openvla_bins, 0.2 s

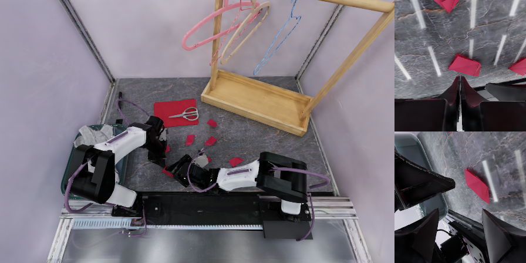R -107 178 819, -60 -17 78, 49 69 53, 58. L -155 148 855, 22 50 84, 98 -9 -20, 0. Camera 857, -3 -49 -87

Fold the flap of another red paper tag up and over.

128 128 128 128 128 128 176 128 128 128 128 128 128 0
